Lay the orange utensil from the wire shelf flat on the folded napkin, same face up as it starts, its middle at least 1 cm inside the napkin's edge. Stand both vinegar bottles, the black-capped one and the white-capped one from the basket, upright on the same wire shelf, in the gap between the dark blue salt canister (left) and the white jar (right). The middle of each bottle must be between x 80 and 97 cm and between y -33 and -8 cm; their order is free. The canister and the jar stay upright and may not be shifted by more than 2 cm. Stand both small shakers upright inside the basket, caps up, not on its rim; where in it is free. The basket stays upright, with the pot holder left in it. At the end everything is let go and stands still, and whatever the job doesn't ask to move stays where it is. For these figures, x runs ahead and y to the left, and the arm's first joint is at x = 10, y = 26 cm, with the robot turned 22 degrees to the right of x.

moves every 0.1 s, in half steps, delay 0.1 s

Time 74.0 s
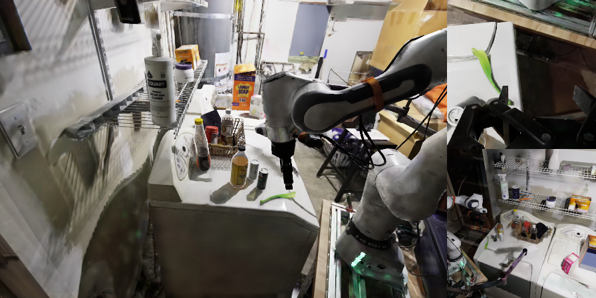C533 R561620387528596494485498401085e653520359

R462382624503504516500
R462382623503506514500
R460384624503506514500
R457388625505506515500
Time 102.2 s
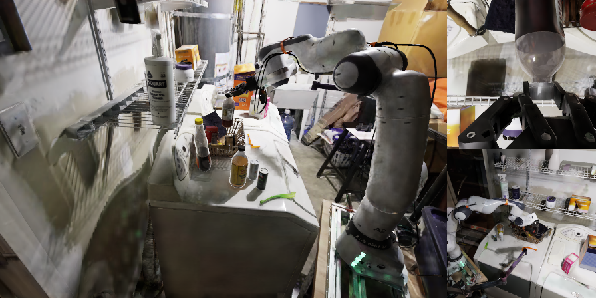C533 R509594523416551519479501402032e605531405

R501480479497496503490
R501480479497496503490
R502480482
R504482484
R507488487
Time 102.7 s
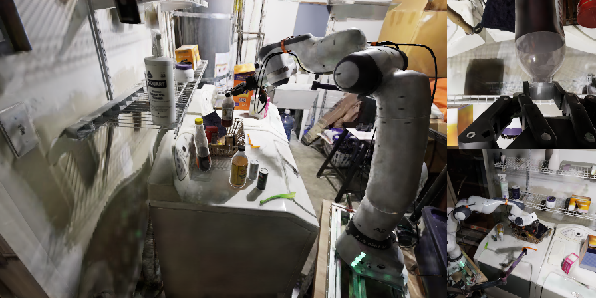C533 R509593522415550517481500402032e606531404

R507496492
R506502494
R503504497
R502504501
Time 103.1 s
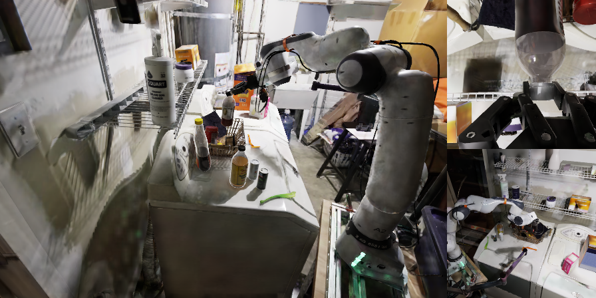C533 R509591521415550516481500402032e607530403

hold
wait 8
R491488497
R485478495
R468446482500504500490
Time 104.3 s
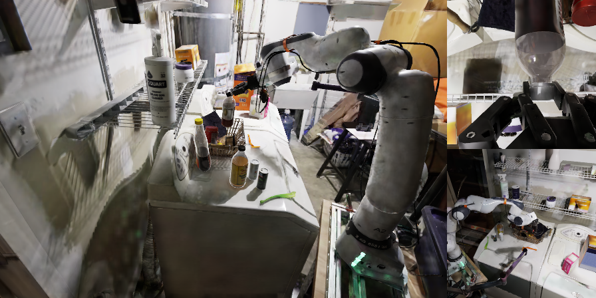C533 R509591520415550516481500402032e607530403

R454416473500508500490
R440388461500514500490
R431372456502516501490
R430366452502518501490
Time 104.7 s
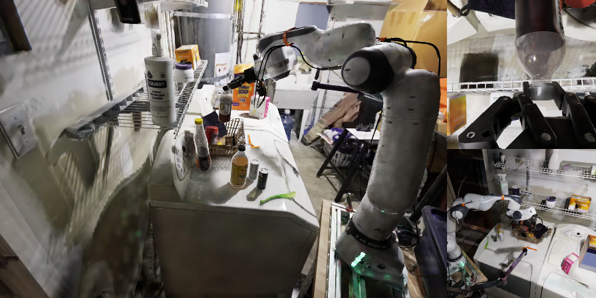C533 R503580516415550517480499402032e608528399

R433366450502518501490
R438368454502520501490
R440368455502520501490
R437370456502520501490
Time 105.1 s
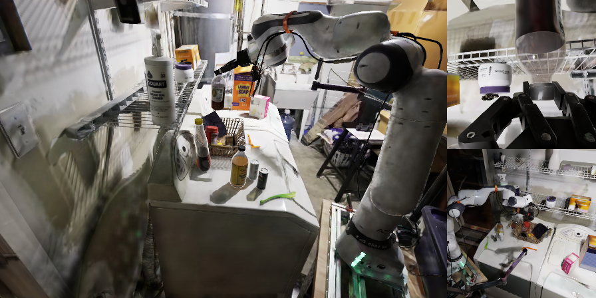C533 R493558505417551523473500404032e609524392

R431372454501520503490
R422380457501520503490
R413390458501520504490
R402420484502516505490
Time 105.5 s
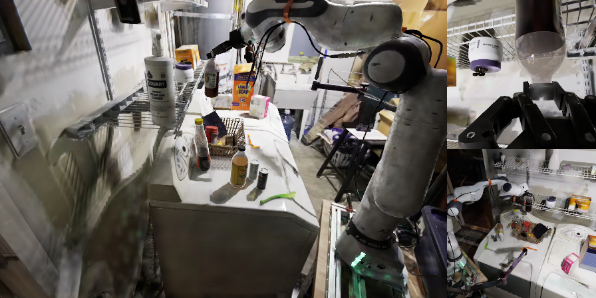C533 R485542497419552528467500406032e609523388

R393448508502512505490
R396474531504510506490
R391496550505508504490
R384506556503506503490
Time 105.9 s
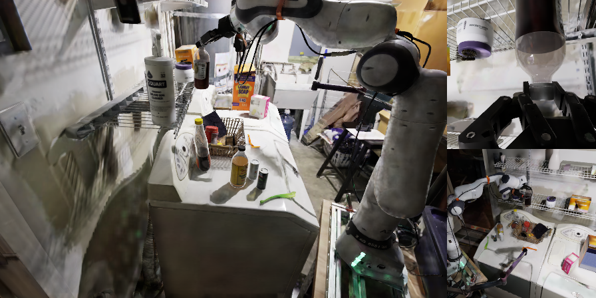C533 R473534495420552531463499407032e602527391

R382506557503504503490
R400502547
R409502546
R419502541
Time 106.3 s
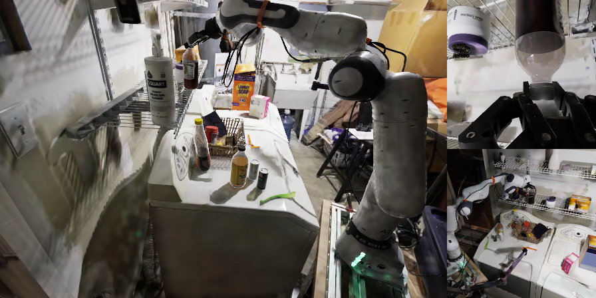C533 R462536499421552532462498408032e593534397

R427500538
R432502531
R440502525
R452506517506502502490
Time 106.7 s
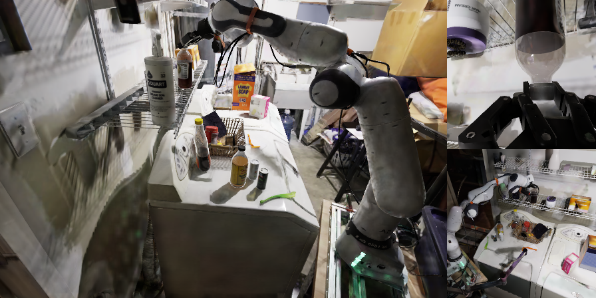C533 R455537504421552532461498408032e586542403

R462510512506500502490
R471514504
R478516503
R480510501
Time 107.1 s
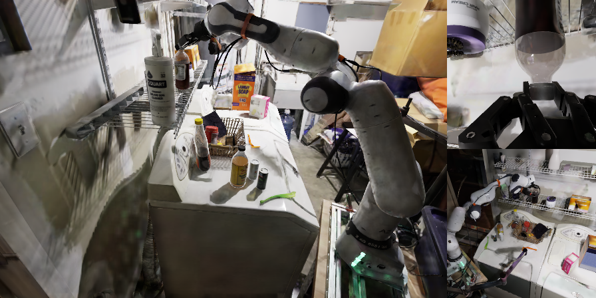C533 R452539505421552532461498408032e582547406

R480510501
R481514500
R481512500
R481510500505500504490
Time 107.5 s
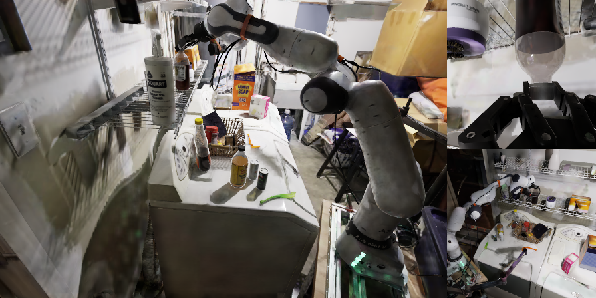C533 R452540506421552532461498408032e582547406

R481508500505500504490
R481506500505500504490
R481504500505500504490
R481504500505500504490
R482504498505500504490
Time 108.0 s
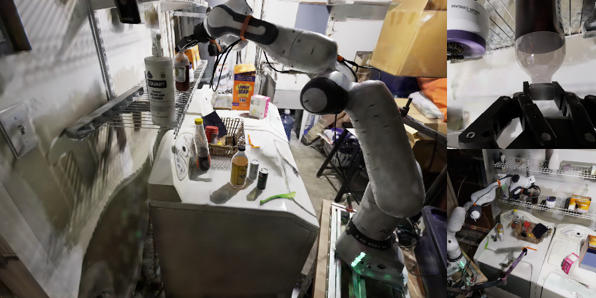C533 R452541506421552533461498408032e582547406

R484502496
R489502496
R497502497
hold
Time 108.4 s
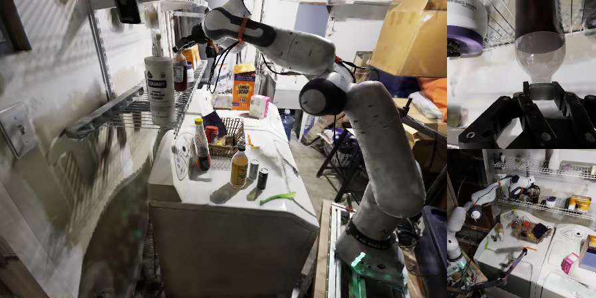C533 R449541505420550534461500408032e581548405

hold
hold
hold
hold
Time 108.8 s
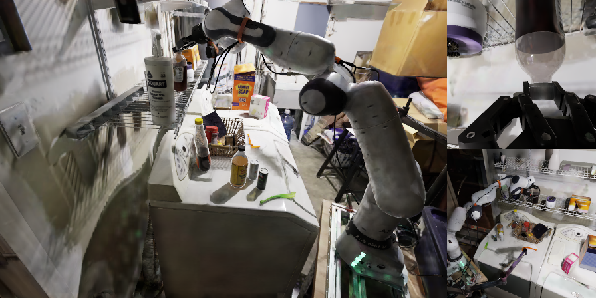C533 R450541506420550533461499408032e581548405

hold
hold
R502502501500500500520
R502502501500500500520
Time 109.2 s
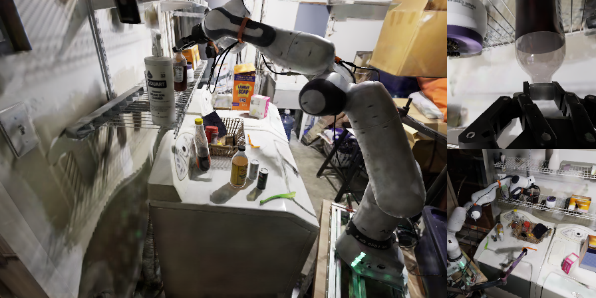C533 R450541506420550534461500408032e581548405

R502500501500500500520
R503502499501500498513
R501504498499500497505
R501504496
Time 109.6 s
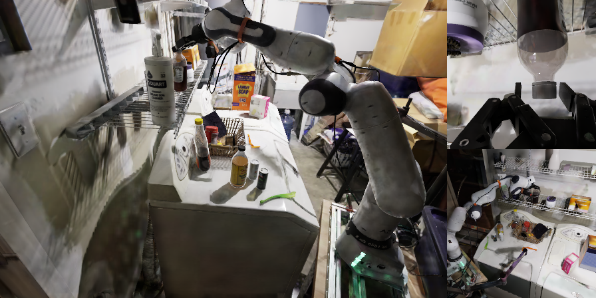C533 R450540506420550534461500408052e581548405

R512500491
R521498488
R549492477
R572488466
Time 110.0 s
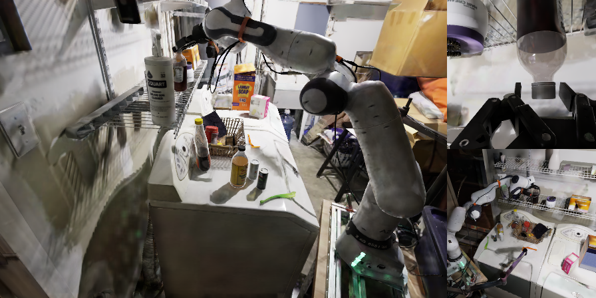C533 R451540506420550534461500408053e583545404

R568490465
R574506448496492499500
R574524435497486497500
R571536432499484497500
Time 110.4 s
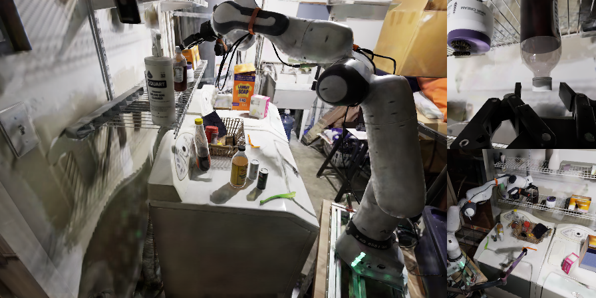C533 R461538502420550533462500407053e591535398

R570546423499480497510
R570550419499478497510
R570554417499476497508
R558542434499482497500
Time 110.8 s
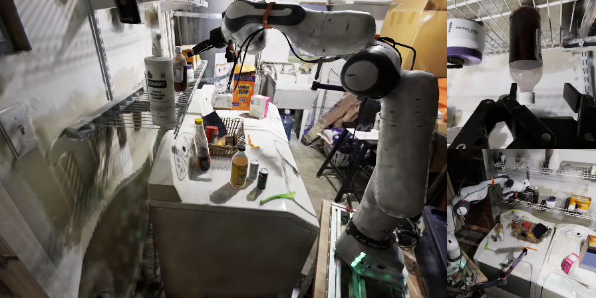C533 R468544494418551526470500405063e600528392

R558542434501482496500
R556544433501480496500
R560548428501476498500
R551538440499480497500
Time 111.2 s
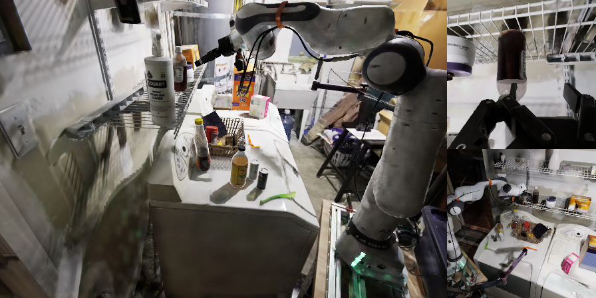C533 R476551486417552519478501402063e608523387

R554538439499480497506
R557540436499480497506
R560546428499478497500
R551536440499480497500
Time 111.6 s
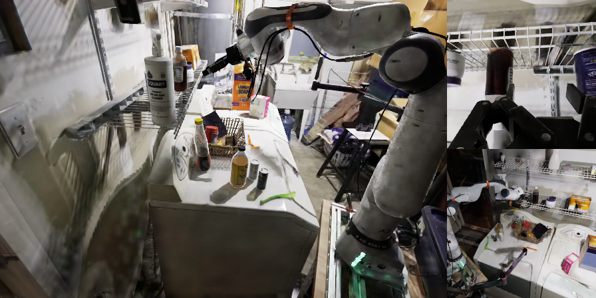C533 R484560478416553511488501401069e615520382

R553534440499480497500
R555536441499480497500
R560542439498480499500
R551532448498484499500
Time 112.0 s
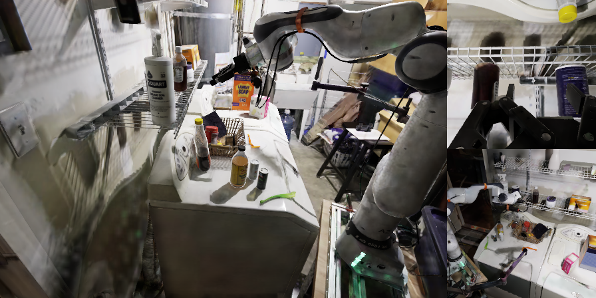C533 R492567471416555504496501400069e621519378

R553534447498482499500
R556534446500482500500
R560540441500480500500
R551530452500484500500
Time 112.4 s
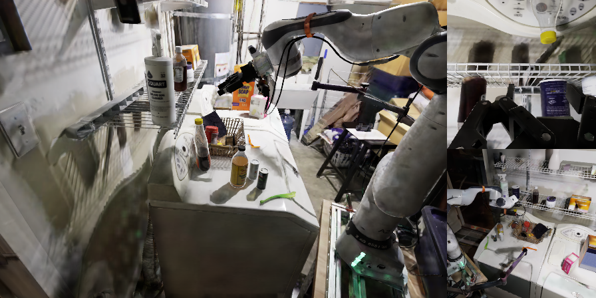C533 R498573465417555499502501400069e626518375

R552530451500484500500
R552532449500482500500
R559538443499480502500
R549528454499484502500
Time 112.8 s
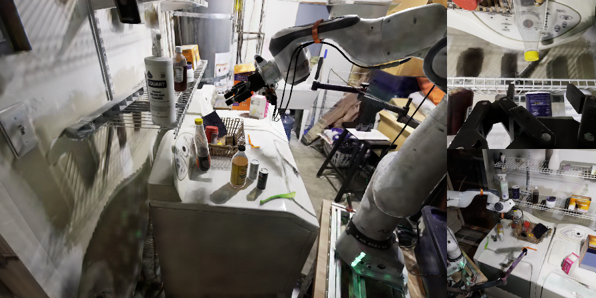C533 R506581458418556493509501400069e631517372

R550528454499486502500
R551530452499486502500
R556536446499484502500
R546526455499486502500
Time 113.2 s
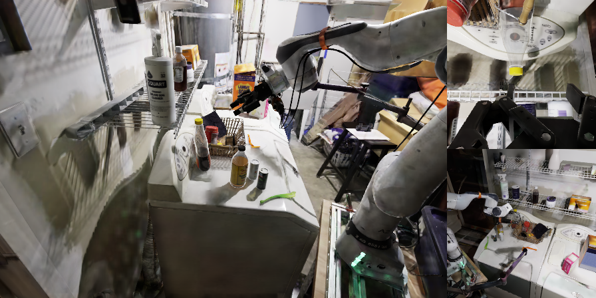C533 R513588451419557487516500401069e636517369

R548528456499486502500
R550528454499486502500
R556536452499486502500
R546526461499490502500
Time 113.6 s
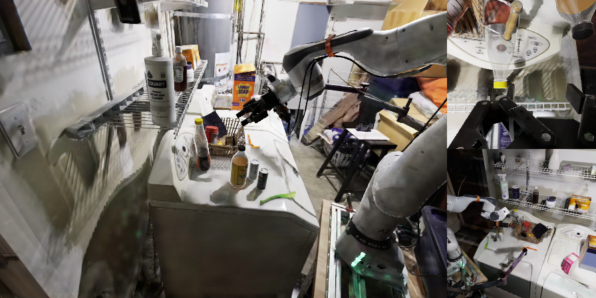C533 R521597443420557481523500403069e640518367

R546526461499490502500
R541522462499490502500
R540520465501490503500
R536516470502490501500
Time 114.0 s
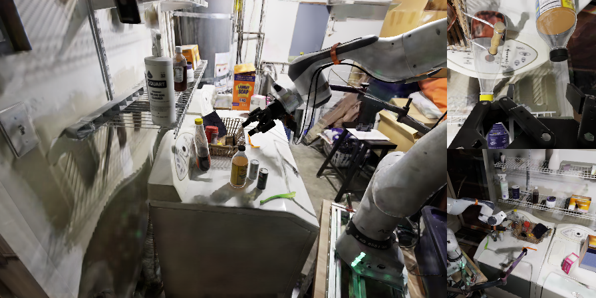C533 R527603438421558478526499403069e644518365

R532510477502492501500
R525502483502494501500
R521500488500494500500
R518496492500494500500
